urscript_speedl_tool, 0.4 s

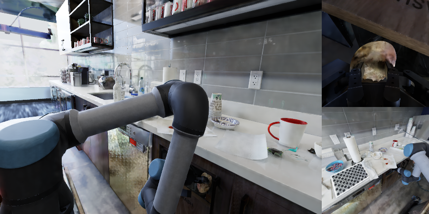R 218 502 660, 76 49 42, -63 42 65, 38. Camera 287, 1 22 98, 100 -4 0

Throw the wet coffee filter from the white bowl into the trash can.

speedl(in_tool([-0.001, 0.001, 0.035, 0.01, -0.01, 0.01]), a=5)
rq_move(254)
